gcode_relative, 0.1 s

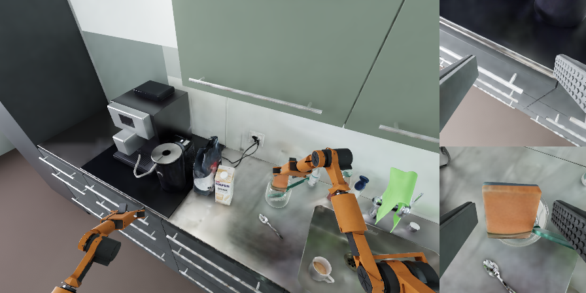R 670 -278 387, 54 2 -84, -7 -100 -7, 71. L 558 380 283, 74 -1 -68, 1 -100 2, 73. Base. Camera 55 0 1098, 75 1 -66, 1 -100 0

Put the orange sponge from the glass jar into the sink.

T1 G91 G1 X4.1 Y0.8 Z-4.8 A0.1 B-0.1 C-1.1 S72.2
